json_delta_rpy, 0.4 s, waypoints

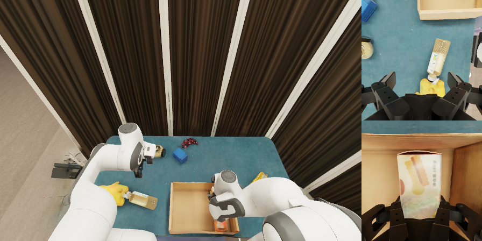R 276 -169 73, -1 -1 -100, 7 -100 1, 43. L 335 259 316, -1 0 -100, -100 -3 1, 85. Camera -52 29 1120, 68 5 -73, 7 -100 0

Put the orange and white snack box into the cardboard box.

{"right": {"position": {"x": -0.3, "y": 3.9, "z": -0.8}, "rotation": {"roll": 0.5, "pitch": -0.6, "yaw": -0.7}, "grip": 0.04}}
